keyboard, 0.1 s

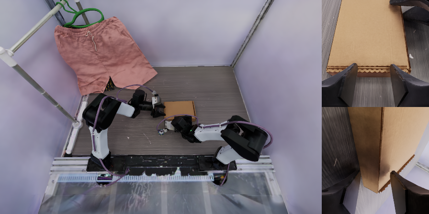R 153 829 380, -3 67 74, -3 -74 67, 44. L 11 806 434, 96 26 5, 5 0 -100, 51. Camera 855, -1 87 49, 100 1 0

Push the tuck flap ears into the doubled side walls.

L> a2 x1
